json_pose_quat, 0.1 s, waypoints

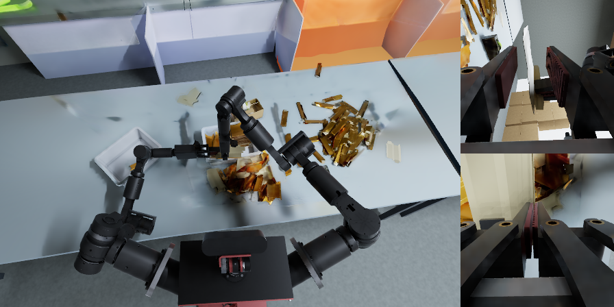R 427 12 274, 1 0 -100, -100 0 -1, 1. L 470 27 261, 0 -100 -1, -13 -1 99, 30. Camera -120 15 1313, 48 -2 -88, -5 -100 0
{"right": {"position": [0.427, 0.012, 0.274], "rotation": [0.003, -0.708, 0.706, -0.001], "gripper": 0.001}, "left": {"position": [0.470, 0.027, 0.261], "rotation": [0.702, 0.709, -0.045, 0.044], "gripper": 0.030}}

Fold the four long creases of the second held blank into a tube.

{"right": {"rotation": [0.002, -0.712, 0.703, -0.005], "gripper": 0.000}, "left": {"position": [0.470, 0.022, 0.261], "rotation": [0.704, 0.708, -0.042, 0.042]}}
